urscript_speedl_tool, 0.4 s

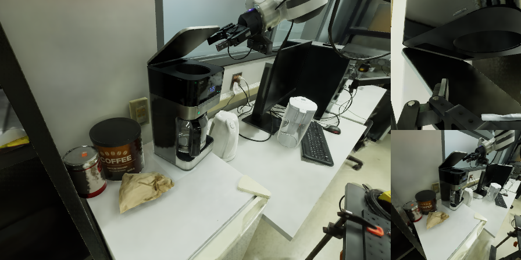R 60 104 657, -85 49 -20, 24 2 -97, 88. Camera 658, 4 55 83, 100 -7 0

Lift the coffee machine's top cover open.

speedl(in_tool([-0.093, -0.093, 0.060, 0.19, -0.34, 0.08]), a=5)
rq_move(0)
